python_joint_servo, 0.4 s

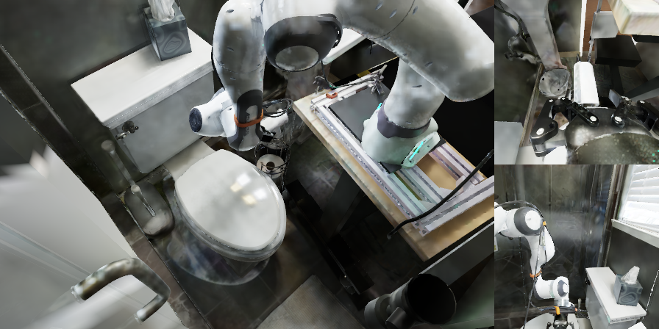R joints -20 58 -19 -116 -21 132 -21, 185 -331 257, -77 -8 -63, -11 99 1, 91. Camera 601 274 1161, -26 -46 -85, -87 48 0
arm.servo_j([-0.343, 1.021, -0.333, -2.030, -0.374, 2.304, -0.368])
arm.gripper.move(0.091)

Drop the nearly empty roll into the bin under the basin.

arm.servo_j([-0.354, 1.048, -0.335, -2.014, -0.391, 2.334, -0.365])
